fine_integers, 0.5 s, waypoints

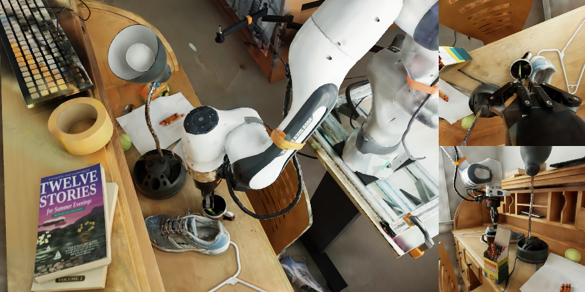R 540 -50 131, -1 1 -100, 41 91 1, 13. Camera 679 306 954, -24 -51 -83, -90 43 0
54019,-5020,13131,-6488,-30598,-144,1252

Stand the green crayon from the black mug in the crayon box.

54612,-5169,13043,-6675,-30664,13,1302
